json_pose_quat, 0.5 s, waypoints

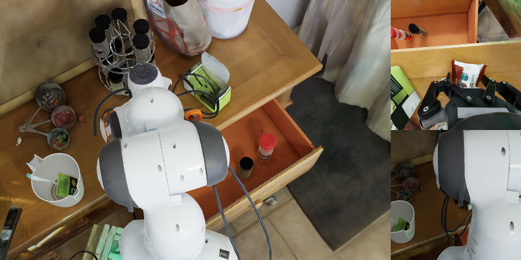R 366 176 5, 0 0 -100, -67 74 0, 87. Camera -206 -91 1384, 40 10 -91, 25 -97 0
{"arm": {"position": [0.366, 0.176, 0.005], "rotation": [0.000, 0.358, -0.934, 0.001], "gripper": 0.087}}

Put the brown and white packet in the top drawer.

{"arm": {"position": [0.367, 0.175, 0.006], "rotation": [-0.001, 0.360, -0.933, 0.001], "gripper": 0.077}}
